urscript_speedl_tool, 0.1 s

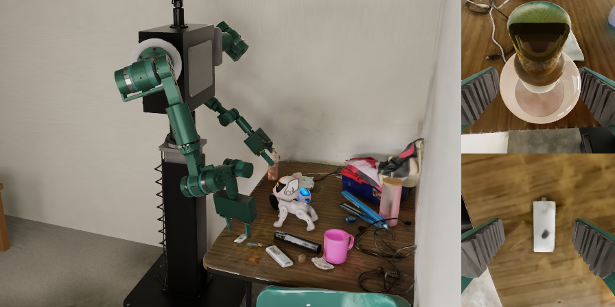R 33 901 1624, 14 97 22, 85 0 -53, 69. L 210 835 2200, 65 71 -27, -38 0 -92, 78. Base. Camera 936, 0 34 94, 100 0 0

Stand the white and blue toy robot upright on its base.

speedl(in_tool([0.000, 0.000, 0.000, 0.00, 0.00, 0.00]), a=5) # right
rq_move(39) # right
speedl(in_tool([0.000, 0.000, 0.000, 0.00, 0.00, 0.00]), a=5) # left
rq_move(1) # left
set_base([0.000, 0.000, 0.00])
